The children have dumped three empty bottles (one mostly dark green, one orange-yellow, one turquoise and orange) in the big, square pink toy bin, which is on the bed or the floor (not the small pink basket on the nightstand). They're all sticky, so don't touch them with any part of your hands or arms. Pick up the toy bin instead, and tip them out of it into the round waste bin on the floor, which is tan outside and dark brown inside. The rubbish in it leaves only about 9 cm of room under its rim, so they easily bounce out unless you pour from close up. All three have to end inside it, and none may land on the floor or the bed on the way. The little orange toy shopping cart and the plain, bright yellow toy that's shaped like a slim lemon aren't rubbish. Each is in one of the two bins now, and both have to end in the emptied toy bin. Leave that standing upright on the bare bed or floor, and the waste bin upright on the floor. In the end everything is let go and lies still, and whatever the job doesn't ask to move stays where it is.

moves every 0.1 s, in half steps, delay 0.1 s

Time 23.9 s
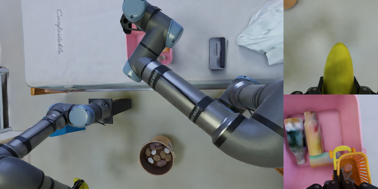C606 R462701314501600508507492599004 L324753085500600500452500412047

R612394468
R580426476
R551454484
R527476492
R512488495
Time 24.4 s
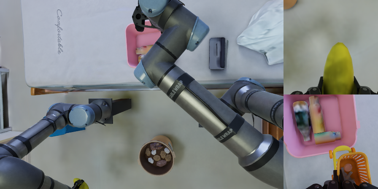C606 R477686310501600509508491599004 L324753085500600500452500412047

R504496498
hold
R496502502
R494504502
R494504502
R494504502
R496504502
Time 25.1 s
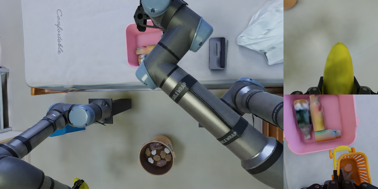C606 R479685309501600509508491599004 L324753085500600500452500412047

hold
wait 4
R505510508
R513542535498502500496
R531590572498504500496
R556644608498508500496
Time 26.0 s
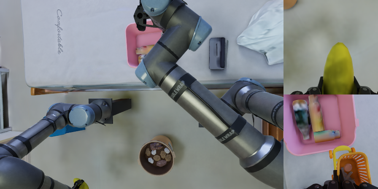C606 R479687311501600509509491599004 L324753085500600500452500412047

R590692634498510500496
R580662609500508500496
R608684609500508500496
R631696599500508500496
R610656574500506500496
